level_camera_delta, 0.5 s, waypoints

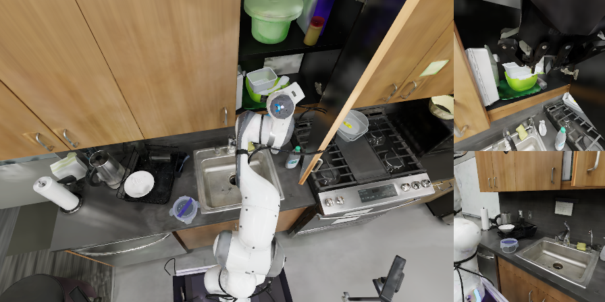R 212 727 732, 15 66 73, 97 4 -23, 35. Camera 1576, 0 84 55, 100 0 0

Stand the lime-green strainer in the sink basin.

R508486550499496497499
